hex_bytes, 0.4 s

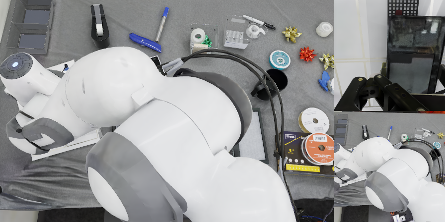R -289 864 274, -4 100 -3, 26 -2 -97, 76. Camera 899, 6 93 35, 100 -7 0

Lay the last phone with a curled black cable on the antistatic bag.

80080388B80E8037EE970
